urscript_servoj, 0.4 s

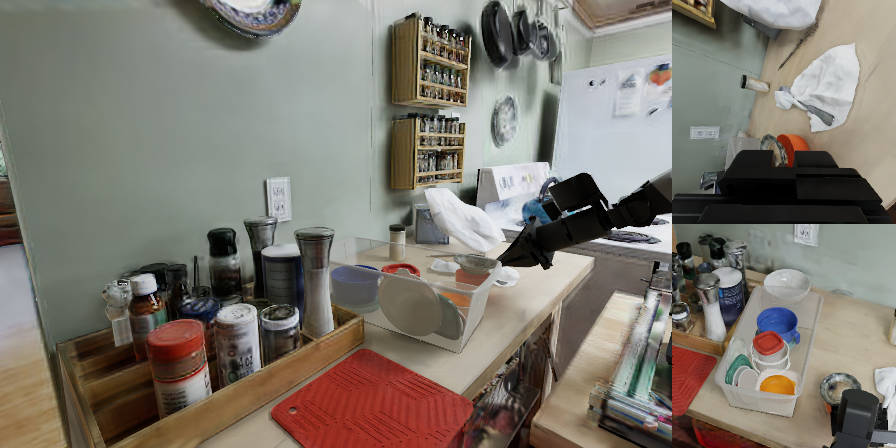R joints 8 58 16 11 7 75, 303 65 78, 86 0 -51, -48 -32 -82, 2. Camera 23 757 312, 74 -64 -21, -65 -76 -2
servoj([0.1412, 1.0130, 0.2777, 0.1980, 0.1224, 1.3151])
rq_move(247)

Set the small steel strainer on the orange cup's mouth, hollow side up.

servoj([0.1555, 1.1060, 0.2254, 0.3622, 0.1726, 1.3479])
rq_move(255)
